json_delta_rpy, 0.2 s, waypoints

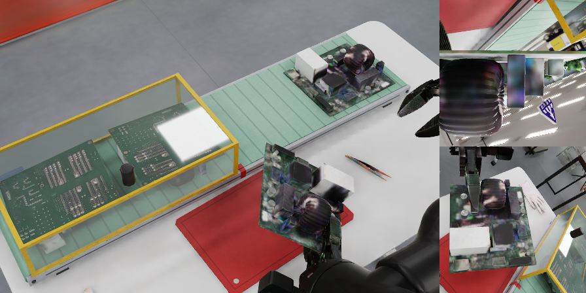R 352 -184 239, 11 84 -53, 83 -37 -42, 93. L 326 1 108, 83 -56 -4, -25 -42 87, 24. Camera -175 512 1128, 57 -32 -76, -49 -87 0

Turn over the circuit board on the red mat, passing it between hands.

{"right": {"position": {"x": -1.2, "y": 6.5, "z": -2.4}, "rotation": {"roll": -0.1, "pitch": -0.1, "yaw": 0.0}, "grip": 1.00}, "left": {"position": {"x": -0.3, "y": -0.9, "z": 9.8}, "rotation": {"roll": -15.2, "pitch": 8.0, "yaw": -1.5}, "grip": 0.01}}
